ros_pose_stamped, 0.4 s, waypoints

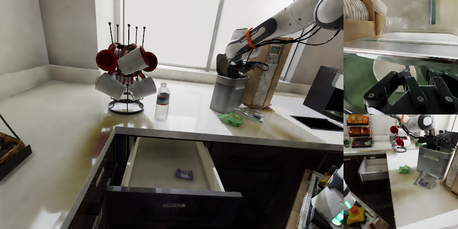R 606 -338 131, 3 -27 -96, 7 96 -26, 31. Camera 172 682 369, 60 -69 -41, -71 -69 12
pose: {position: {x: 0.6063, y: -0.3375, z: 0.1305}, orientation: {x: 0.032, y: 0.990, z: -0.134, w: 0.021}}
gripper: {position: 0.0309}

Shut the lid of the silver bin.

pose: {position: {x: 0.6053, y: -0.3166, z: 0.2713}, orientation: {x: 0.031, y: 0.991, z: -0.117, w: 0.050}}
gripper: {position: 0.0303}
